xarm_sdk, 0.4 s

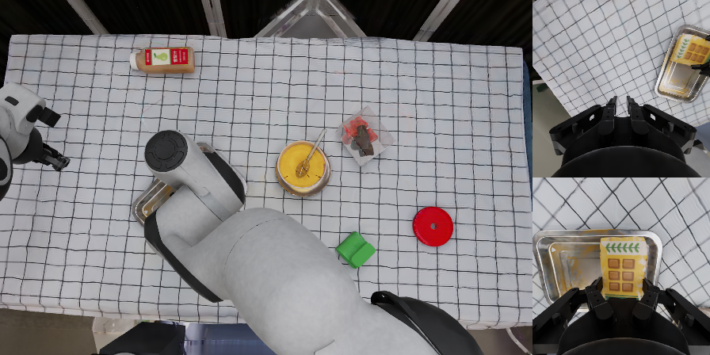R 472 109 39, 0 -1 -100, 76 -65 0, 73. L 485 393 172, 0 0 -100, -43 -90 0, 20. Camera 347 -50 911, 17 1 -99, 7 -100 0
right.set_servo_cartesian([471.6, 109.0, 39.1, 179.7, 0.4, 49.6])
right.set_gripper_position(726)
left.set_servo_cartesian([485.3, 393.0, 171.6, -179.9, 0.0, -25.7])
left.set_gripper_position(202)

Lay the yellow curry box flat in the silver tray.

right.set_servo_cartesian([472.0, 109.6, 31.0, 179.8, 0.2, 49.7])
right.set_gripper_position(323)
left.set_servo_cartesian([485.3, 393.1, 171.6, -180.0, 0.0, -25.7])
left.set_gripper_position(199)
